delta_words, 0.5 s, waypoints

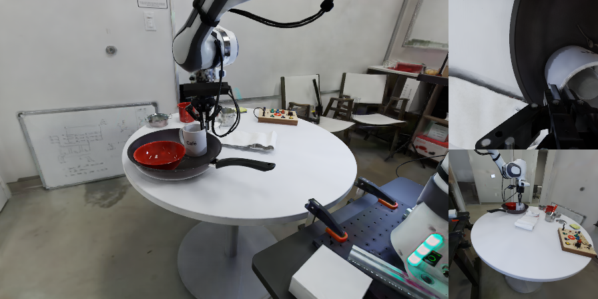R -60 316 759, 4 100 0, -99 4 -11, 7. Camera 417, 1 47 88, 100 -3 0

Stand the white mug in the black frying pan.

R left 7 down 5 near 6 tipleft 2 open 15
